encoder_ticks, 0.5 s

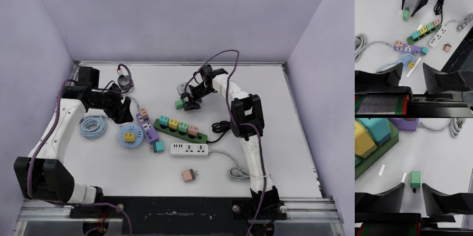R joints 19 145 124 -55 -51 -90, 474 -26 32, -11 79 -60, 92 31 25, 52. L joints -4 82 75 -54 38 33, 308 193 202, 34 -64 -69, -78 -60 19, 63. Camera -162 -4 934, 52 1 -85, 1 -100 -1
2262,3700,3462,1426,1464,1025,52,1997,2979,2906,1431,2484,2422,63

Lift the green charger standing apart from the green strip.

2262,3699,3462,1425,1464,1025,0,1997,2979,2906,1431,2484,2422,64
